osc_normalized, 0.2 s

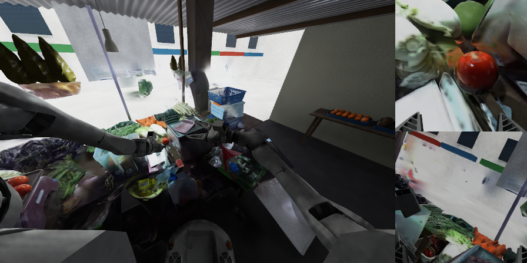R 462 55 371, 46 88 -9, 82 -39 41, 104. L 539 310 158, 75 4 -66, 5 -100 -1, 72. Base. Camera -99 25 722, 83 0 -55, 0 -100 0

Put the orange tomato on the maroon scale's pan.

[0.000, 0.000, 0.000, 0.000, 0.000, 0.000, -0.75, 0.071, -0.015, 0.079, -0.015, 0.119, -0.169, -0.23, 0.000, 0.000, 0.000]
